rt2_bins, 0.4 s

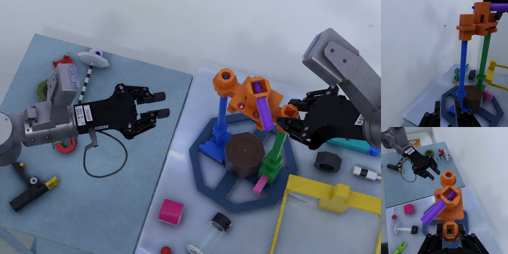R 486 -60 271, 21 68 -70, 96 -29 1, 25. L 505 144 141, 50 -86 -9, -86 -50 1, 23. Camera 104 -29 1031, 39 12 -91, 29 -96 0

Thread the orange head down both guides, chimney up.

0 128 129 119 128 128 128 255 128 128 128 128 128 128 170
